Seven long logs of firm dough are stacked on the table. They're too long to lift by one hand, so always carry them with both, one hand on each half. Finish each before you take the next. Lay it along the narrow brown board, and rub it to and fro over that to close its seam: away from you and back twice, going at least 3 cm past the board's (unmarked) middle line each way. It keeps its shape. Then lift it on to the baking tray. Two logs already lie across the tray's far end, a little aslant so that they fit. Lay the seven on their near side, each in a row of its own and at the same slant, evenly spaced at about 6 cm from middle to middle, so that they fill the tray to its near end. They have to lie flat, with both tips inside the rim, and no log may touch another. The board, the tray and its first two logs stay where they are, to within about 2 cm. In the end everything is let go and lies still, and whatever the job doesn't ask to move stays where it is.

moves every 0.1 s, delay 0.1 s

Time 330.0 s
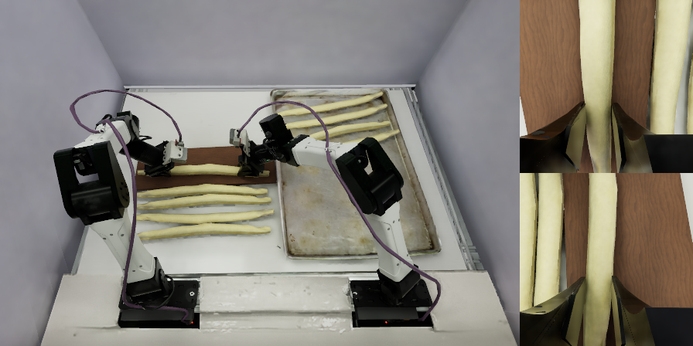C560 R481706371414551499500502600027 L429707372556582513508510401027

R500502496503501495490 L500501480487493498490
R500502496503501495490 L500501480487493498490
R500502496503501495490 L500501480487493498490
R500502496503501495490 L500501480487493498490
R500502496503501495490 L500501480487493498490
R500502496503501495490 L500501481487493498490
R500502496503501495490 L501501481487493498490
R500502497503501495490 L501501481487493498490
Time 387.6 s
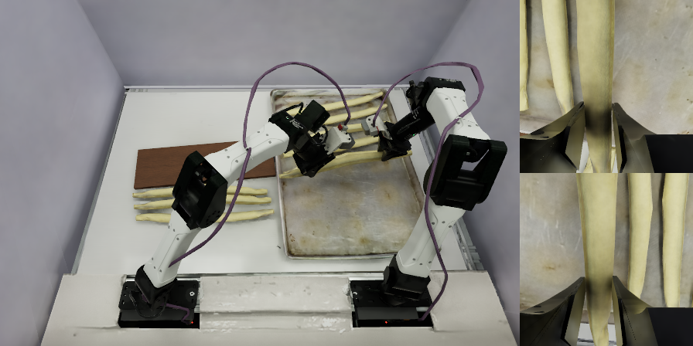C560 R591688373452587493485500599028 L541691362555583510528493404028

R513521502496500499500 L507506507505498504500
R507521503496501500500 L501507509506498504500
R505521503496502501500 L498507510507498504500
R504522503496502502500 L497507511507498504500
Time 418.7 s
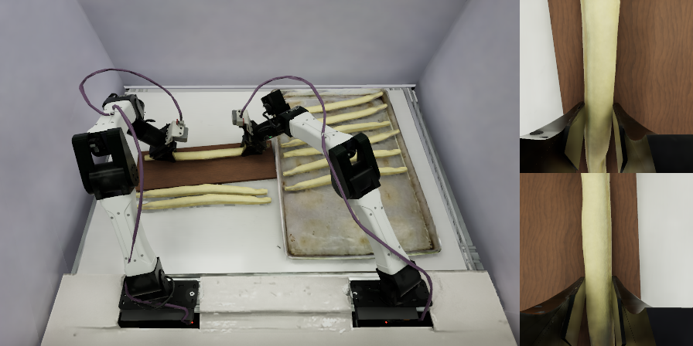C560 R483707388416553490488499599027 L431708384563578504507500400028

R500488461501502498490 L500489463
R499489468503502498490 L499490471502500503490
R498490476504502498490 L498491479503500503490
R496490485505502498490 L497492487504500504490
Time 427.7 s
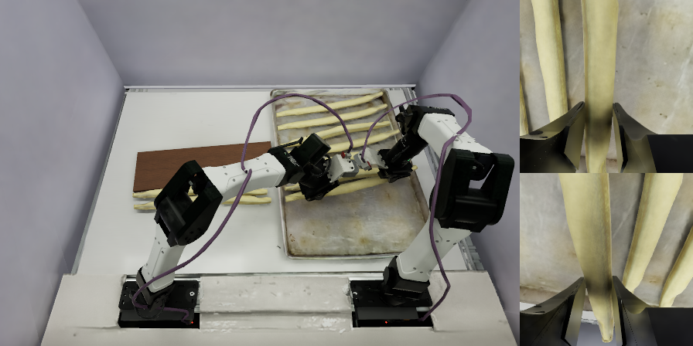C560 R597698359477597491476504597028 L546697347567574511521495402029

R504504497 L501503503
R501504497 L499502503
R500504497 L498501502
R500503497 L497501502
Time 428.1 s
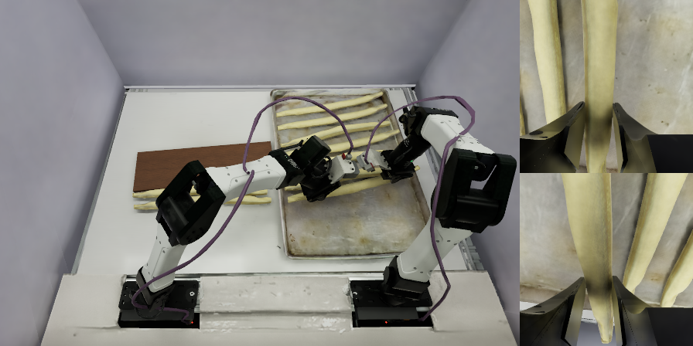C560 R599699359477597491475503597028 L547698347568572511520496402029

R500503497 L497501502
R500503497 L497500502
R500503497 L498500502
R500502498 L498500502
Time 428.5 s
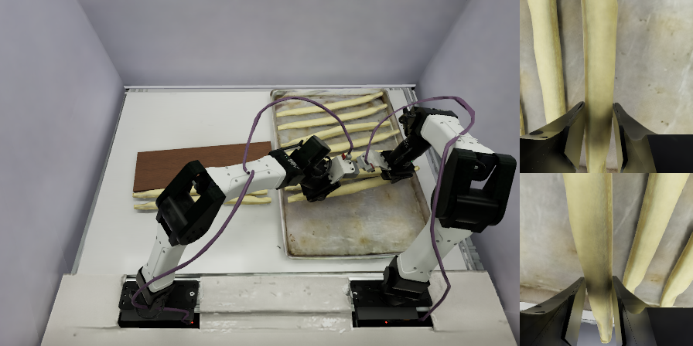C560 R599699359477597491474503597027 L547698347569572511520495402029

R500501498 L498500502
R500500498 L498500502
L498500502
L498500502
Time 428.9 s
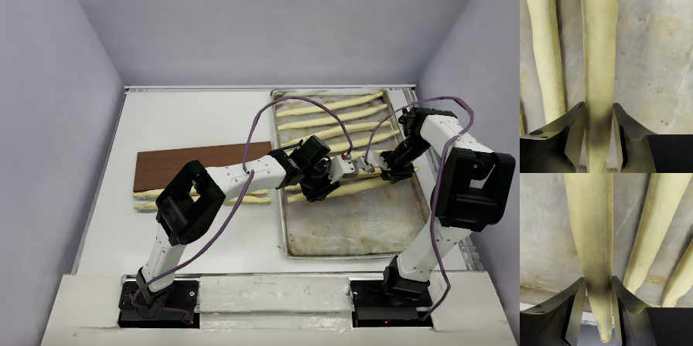C560 R599700359477597490474503597027 L547698347569572510520495402029

L498500502
L498500501
L498500501
hold
L498500501
hold
R498505499499501499506 L497505501500499501506
R497510499 L496509501
R497519499 L496519501
R498527499 L496527501
R500530501 L498530503
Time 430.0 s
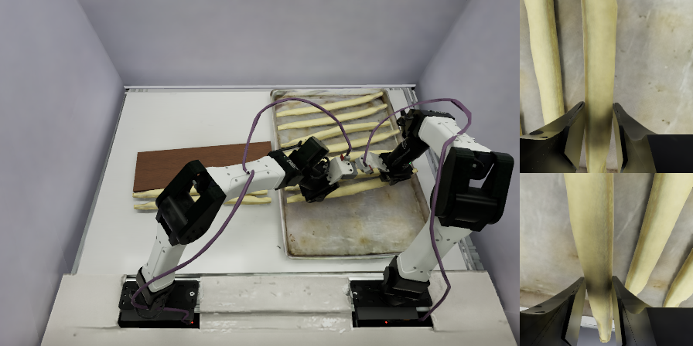C560 R598702358477597489474504596027 L546700347568572510519495402029

R501528502 L500530504
R502521504 L501524505
R502515504 L501518505
R502508504 L501511505
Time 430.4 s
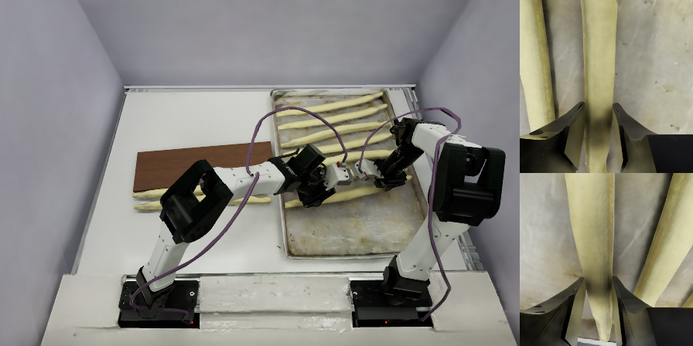C560 R597710358477596488474506596027 L546708346568573509519494402029

R501505503 L500508504
R501503503501501499519 L500506504502498500518
R501503502501501499519 L500506503501498500518
R500503502501501500515 L500505502501498500515
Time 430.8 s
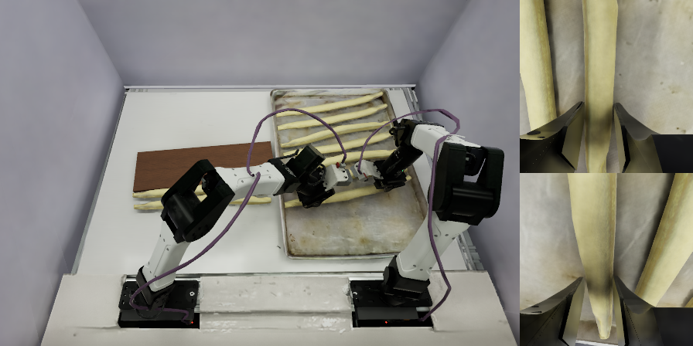C560 R598711358479597488474506596037 L545709348568572510520495402038

R496503503502502503500 L502505497
R494502503501502504500 L504505494
R494502501501501504500 L503505494
R494502501500501504500 L502504495
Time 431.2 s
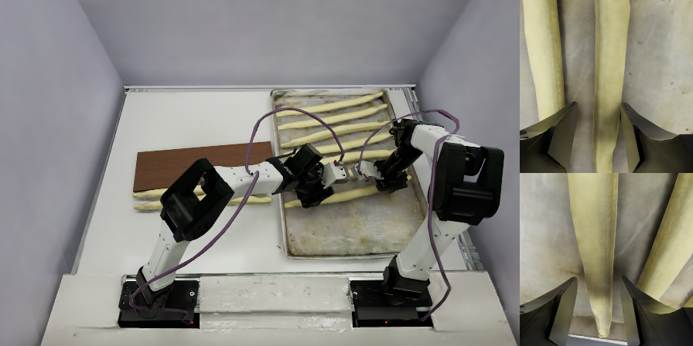C560 R599711358481598489473506596045 L545709349568572512521497402046

R495498502502501503500 L505495497500500499500
R496494504503501502500 L507484499501501497500
R498486504 L506476500501501497500
R499479503 L505468500501500497500
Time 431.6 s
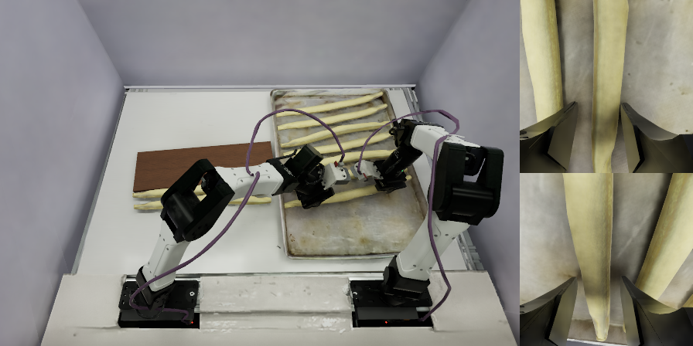C560 R598712359479597490474504596045 L545709349568572513521497402046

R499465503 L505454500501500497500
R499452504 L504440501501500497500
R494442504503501501500 L499429500502501497500
R487439501503502502500 L491425499502501496500
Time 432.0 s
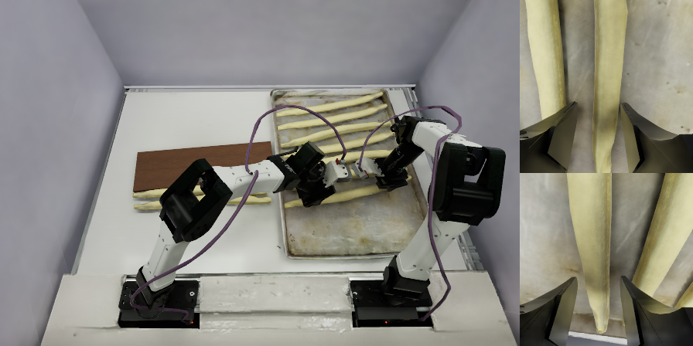C560 R598707360478597490474505596045 L545705349568572513521497402046

R472451494500502505500 L474441496501501498500
R460464490499503508500 L461460495
R451474489498503509500 L453475495499502502500
R447479490498503510500 L446491495497502504500
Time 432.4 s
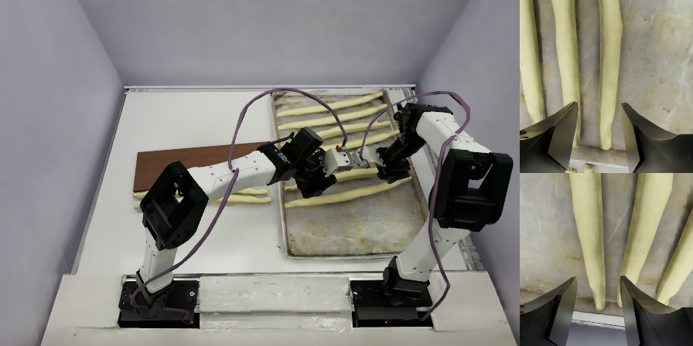C560 R593697360475596490476503597045 L541689349570570515522499402046

R448482491499505510500 L447497495497503504500
R448484491499505511500 L448498492498504502500
R448486491500505511500 L450496491498505501500
R447488492500505511500 L451493491499505500500
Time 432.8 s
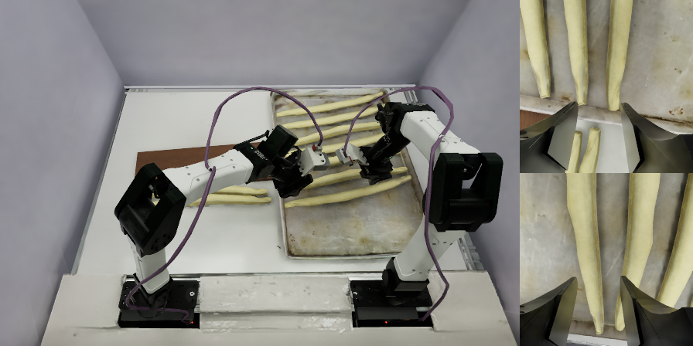C560 R578695358466593488478505597045 L524691349566574515523498403046

R447488494501506511500 L453492493499505500500
R461488498502505509500 L467492492499505500500
R461488498502505509500 L467494491498506500500
R459488498503505510500 L465496489498506500500
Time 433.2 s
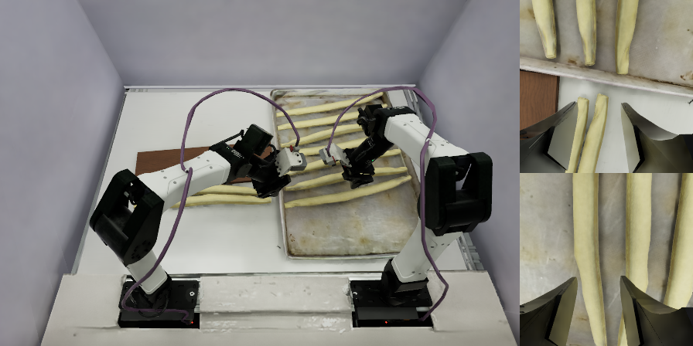C560 R565696355459590486481507598045 L511691350565575515523499403046

R451488497503505511500 L455499488497506501500
R444488496503504512500 L449497489498505501500
R444486498503505513500 L451495489498505500500
R445487499503506513500 L453497487498506500500
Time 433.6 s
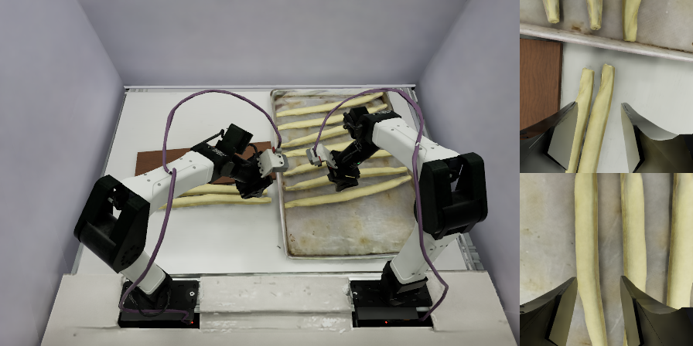C560 R552696353453587486483507598045 L498693350563576514523499403046

R445487499503506513500 L454498485497506500500
R445486499503506513500 L454499485496507500500
R444485500504505514500 L454499484496507500500
R444484501504505514500 L454498483496507499500
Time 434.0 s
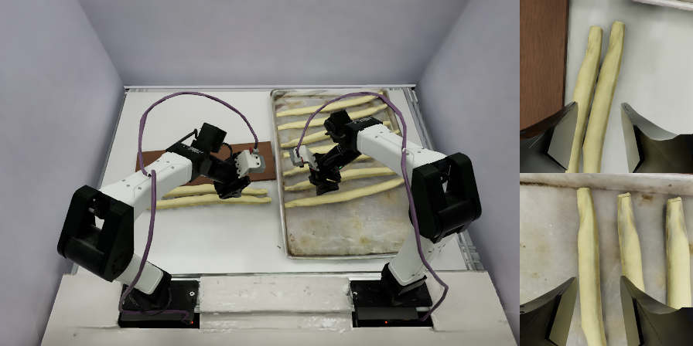C560 R538697351446583486487508599045 L483694350562577515523500403046

R443483501504505515500 L455498482496507499500
R443482501504505515500 L456498481496507499500
R442483501504505515500 L458497481496507498500
R442483501504505515500 L458498480496507498500
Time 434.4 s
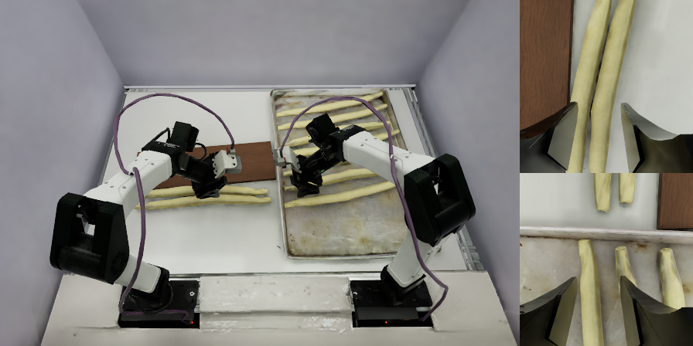C560 R524697349438578489491507599045 L467695350560579514522501403046

R442484501504505515500 L459497479496507498500
R442485501504505515500 L460496479496507497500
R442487501503505515500 L461496480496507497500
R442488502503504515500 L462495482496507496500
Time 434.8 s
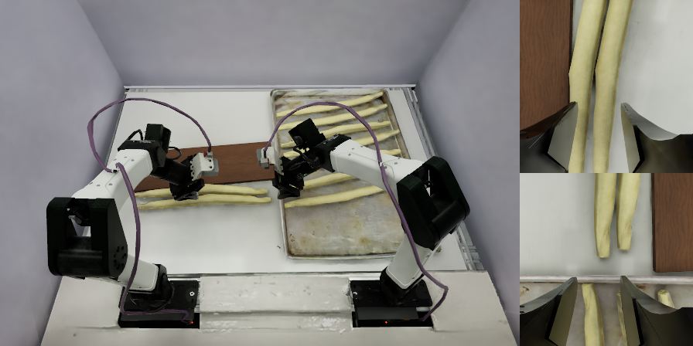C560 R509696348431572493494505600045 L452696349558580514521501402046

R443492502502504515500 L465495485496507496500
R447494502502504513500 L470495487496507495500
R457492503503504512500 L480495488497507495500
R463493504504503511500 L485496488497506495500
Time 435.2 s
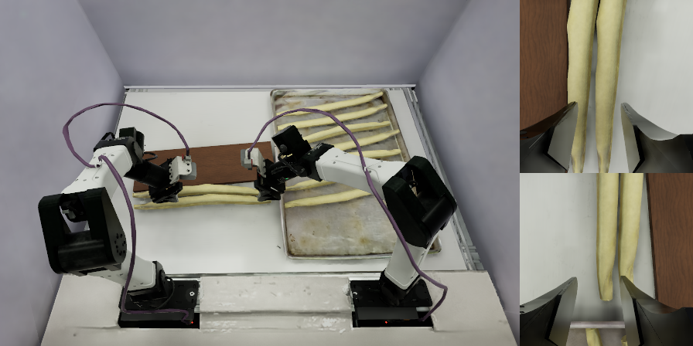C560 R496697346424565494497505600045 L438697347557581512520501402046

R468493506505503510500 L490497489497505494500
R471495506505503508500 L491497490497504495500
R474497505504502507500 L492497491497503495500
R477496505505502506500 L495495492497502495500
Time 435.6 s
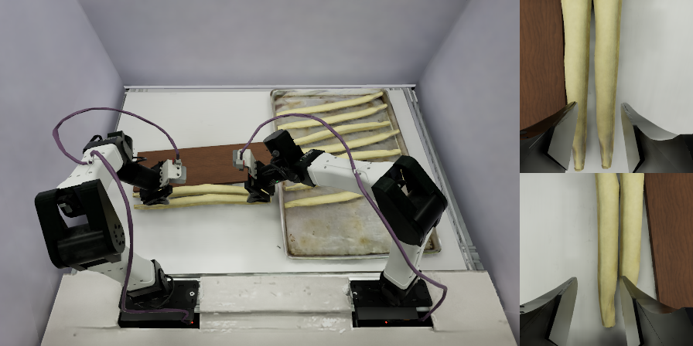C560 R489697346421561496499506600045 L432699346557581511516502401046

R482494506505502505500 L498494492496502495500
R485495506505502505500 L500495493496501495500
R486497506505502504500 L502497492496501495500
R487500505505501504500 L502500492496500495500
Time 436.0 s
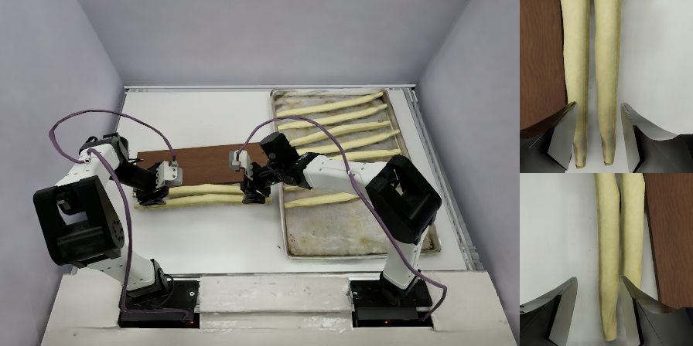C560 R486698346419559496500506600045 L430700346557581510515502401046

R488502505505501504500 L501501492495500495500
R489500504505501503500 L502501492495500495500
R490496505505501503500 L503499491495500495500
R489493505506501504500 L504497492496500495500
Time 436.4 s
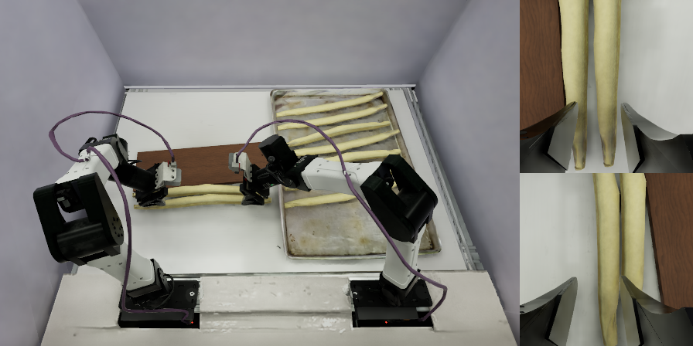C560 R485701345419559496500506600045 L429701346558581510514501401046

R490492505506500504500 L504496492497500495500
R490492505506500503500 L504495492496500495500
R490492505505500503500 L505496492496500495500
R491492504505500503500 L506496492496499495500
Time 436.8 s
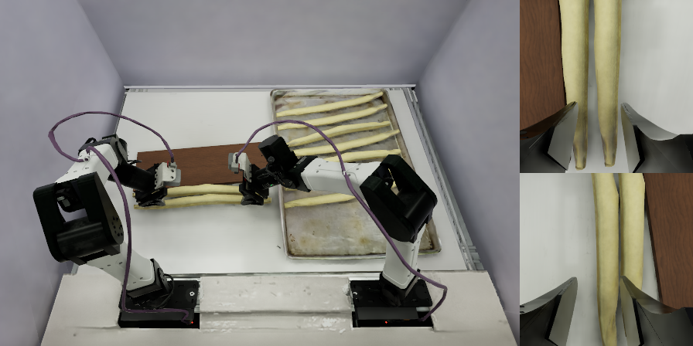C560 R484701346419558497500505600045 L429702346558581510514502401046

R493493505504501503500 L506495493496500496500
R496494505503501502500 L505495495498500496500
R498496503 L503496497
R500498501 L502497500
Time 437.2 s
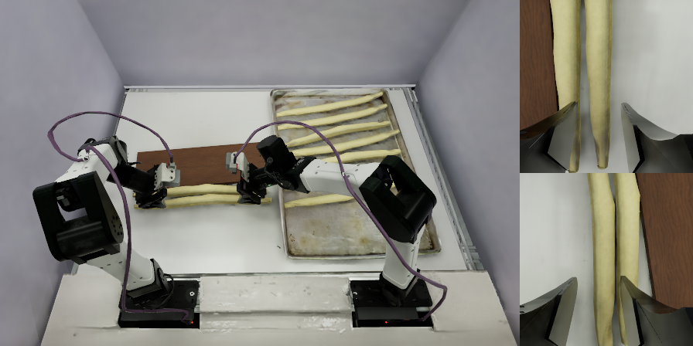C560 R482700347417556500500501600045 L430701344560579507514498401046

L501498501
L500499502
hold
hold
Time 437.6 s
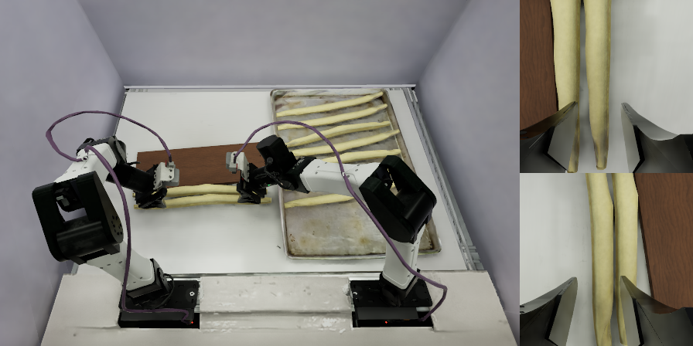C560 R482700347417556500501501600045 L431700344562578507514498401046

hold
R501504497 L500505500
R501508495 L500509499
R502512494499500499500 L500512498499500501500
R502514493 L500514497
R501512495 L501513496
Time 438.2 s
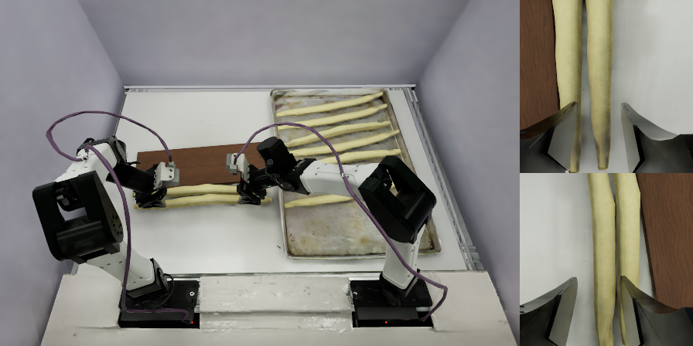C560 R482701346417556500501501600045 L430701345561579507514498401046

R501513497 L501514496
R502515497 L501515497
R502517498 L501516496
R502518497 L501516496
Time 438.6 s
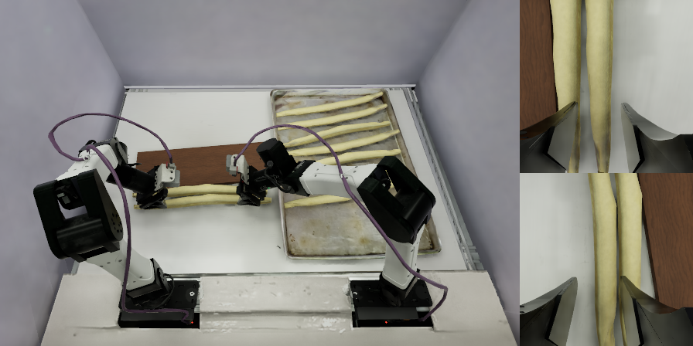C560 R482701346417556500501501600045 L430703345562578507514498401046

R502514498 L500512497
R502510498499500499500 L500509497
R502509497 L500508497
R502509497 L501507496
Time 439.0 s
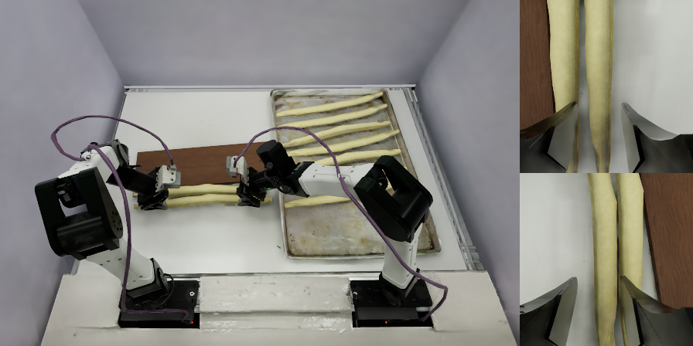C560 R482703346417556500501501600045 L430705345562578507514498401046

R503509497 L501507496
R503509497 L501507496
R502508497 L500506496
R502507498 L500504498
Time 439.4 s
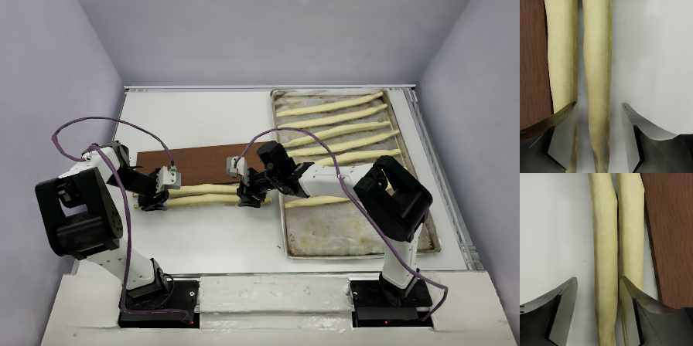C560 R482704346417556500501501600045 L431706344562578507514498401046

R501504499 L499502499
hold
L499501499
L499501498
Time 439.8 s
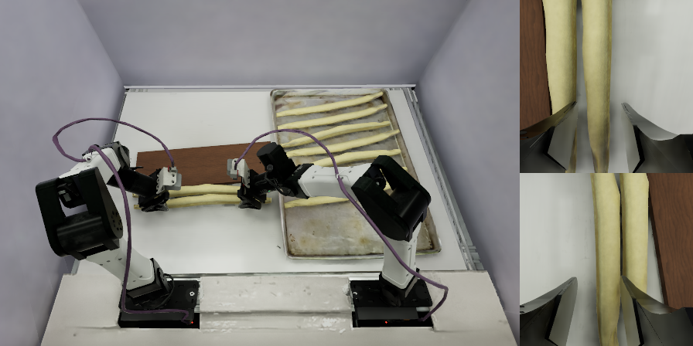C560 R483705345418557500501502600045 L431706344561579507514498401046

L499501498
hold
hold
hold
hold
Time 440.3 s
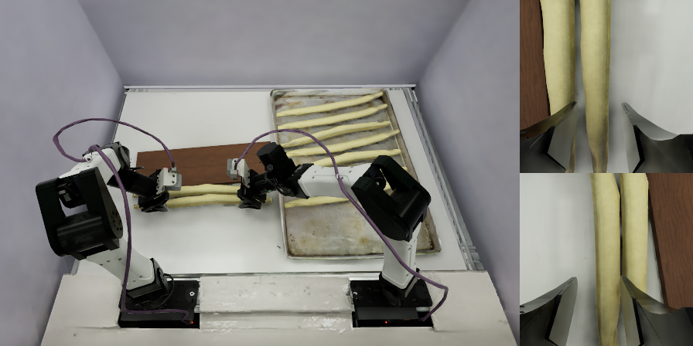C560 R483705345418557500501502600045 L430707344561579507514497401046

R499504500 L500504498
R500508500 L500509497
R500509500 L500509498
R500511498 L500509499
R500509498 L499508502
R499506498 L499506502
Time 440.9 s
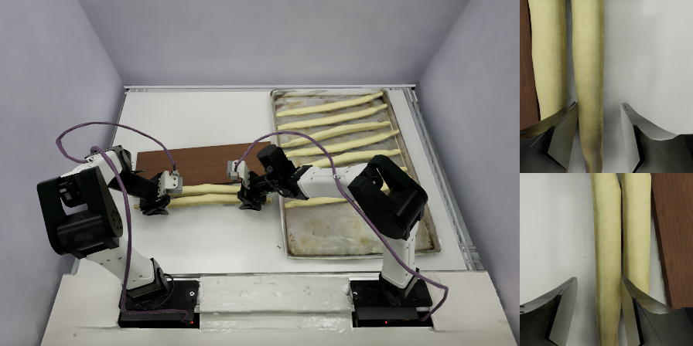C560 R483708345418557499501502600045 L431709342561579506514496401046

R499505497 L499506501
R500506495 L500506499
R500507494 L500505499
R501508492 L500504499
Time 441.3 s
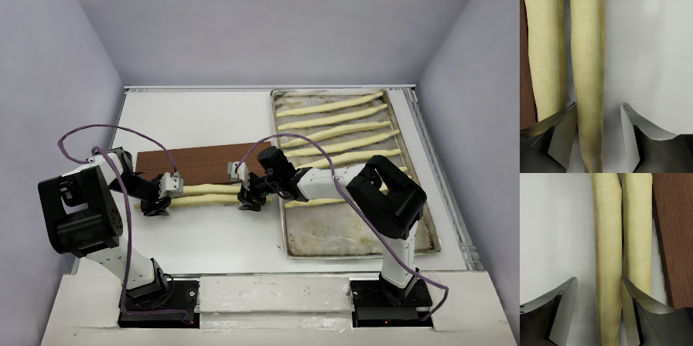C560 R483709345417556500501500600045 L431711342561579506514497401046

R501507492 L499502499
R501506492 L499501499
R502506492498499498500 L499500499
R502506492497499498500
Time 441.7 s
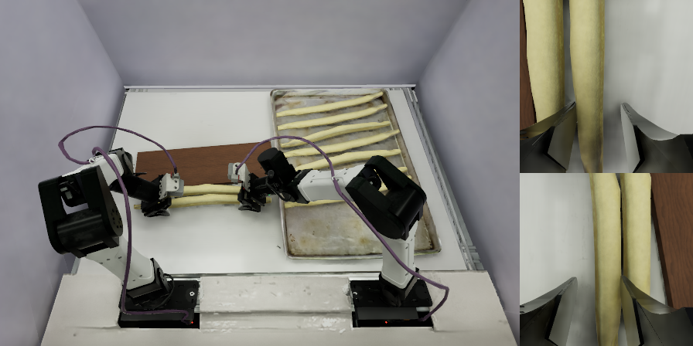C560 R482709345416555502501499600045 L431712342561579507515497401046

R502505492497499498500
R502506492497499498500
R502505492497499498500
R502505492497499498500
R502505493497499498500
R502505493497499498500
R502505493497499498500
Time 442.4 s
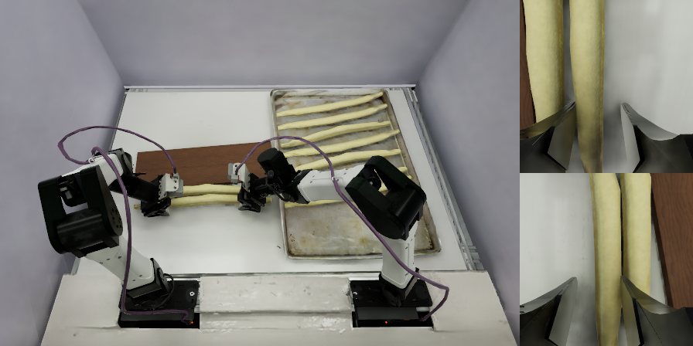C560 R482709345417555502502499600045 L430712342561579507515497401046

R502505493497499498500
R502505493497499499500
R502505493497499499500
R502505493497499499500
R502504494497499498500
R502504494497499498500
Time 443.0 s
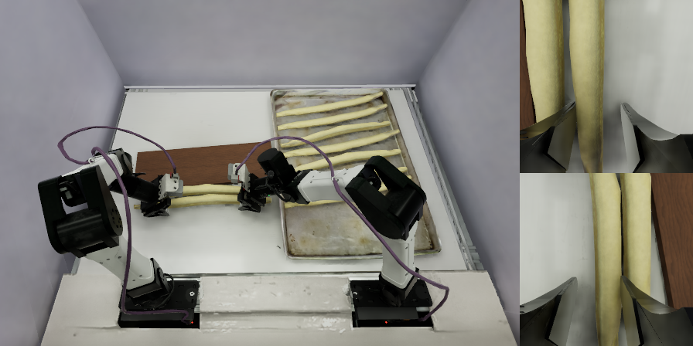C560 R482709345416555502502499600045 L430712342561579507514497401046

R502504494497499498500
R501504494
R501503494
R501503494
R501504494
R501504494
R501504494
R501503495
R501503495
R501503495
R501503495
R501503495498499499488 L501500499501500500488
R501503495498499499488 L501500499501500500488
R501503494498499499490 L501500498500500500491
R502504492497498499500 L502500495
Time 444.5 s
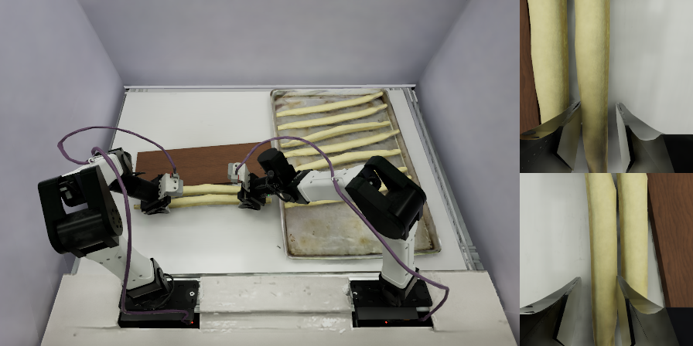C560 R482709346417555504503497600036 L430712343561579508514500401036

R502504492497498499500 L502500495
R501503492497498499500 L502500495
R501505492497498499500 L501500495
R501507492497498499500 L501501495
R501506493497498499500 L501501496
R502504493497498499500 L502501496
